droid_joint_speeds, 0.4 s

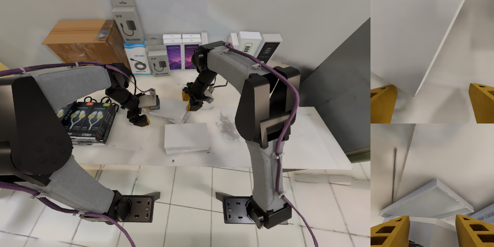R joints 20 139 121 -76 -29 89, 402 2 59, -21 44 -87, -93 -36 4, 45. L joints 1 112 79 -56 21 84, 358 180 45, 1 -37 -93, -99 -12 4, 74. Camera 84 3 525, 43 2 -90, 1 -100 -2

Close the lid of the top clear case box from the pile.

[0.00, 0.00, 0.00, 0.00, -0.01, 0.06, 0.53, 0.00, -0.25, -0.01, 0.02, 0.00, 0.00, 0.20]
